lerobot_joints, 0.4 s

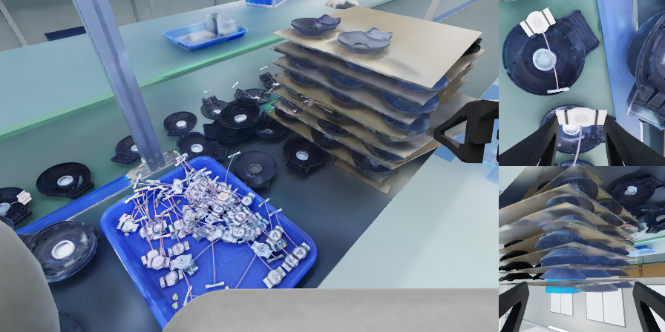R joints 51 72 126 -142 7 -67 -67, 324 -243 262, 77 4 -63, -3 100 4, 89. L joints -77 88 -83 -68 14 -5 -69, 325 605 115, 1 1 -100, -88 -48 -1, 38. Torso joints 480. Base. Camera 64 60 466, 70 -1 -72, 0 -100 0
{"right_j1.pos": 51.1, "right_j2.pos": 72.1, "right_j3.pos": 125.5, "right_j4.pos": -142.1, "right_j5.pos": 6.7, "right_j6.pos": -66.7, "right_j7.pos": -67.2, "right_grip.pos": 99, "left_j1.pos": -76.6, "left_j2.pos": 87.8, "left_j3.pos": -83.2, "left_j4.pos": -67.5, "left_j5.pos": 13.6, "left_j6.pos": -4.7, "left_j7.pos": -68.8, "left_grip.pos": 43, "t1.pos": 480.0, "forward.pos": 0.0, "left.pos": 0.0, "turn_left.pos": 0.0}

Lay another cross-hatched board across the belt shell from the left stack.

{"right_j1.pos": 51.1, "right_j2.pos": 72.1, "right_j3.pos": 125.5, "right_j4.pos": -142.1, "right_j5.pos": 6.7, "right_j6.pos": -66.7, "right_j7.pos": -67.2, "right_grip.pos": 99, "left_j1.pos": -72.2, "left_j2.pos": 87.3, "left_j3.pos": -80.2, "left_j4.pos": -59.3, "left_j5.pos": 15.0, "left_j6.pos": -8.3, "left_j7.pos": -69.3, "left_grip.pos": 37, "t1.pos": 480.0, "forward.pos": 0.0, "left.pos": 0.0, "turn_left.pos": 0.1}
